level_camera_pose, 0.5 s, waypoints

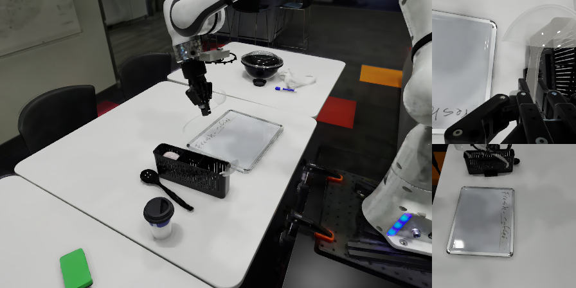R -29 443 778, 28 90 -33, -45 -18 -88, 14. Camera 663, 0 60 80, 100 -1 0
R493611445528590467455482412014

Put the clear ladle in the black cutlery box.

R488590411556579474458500409000
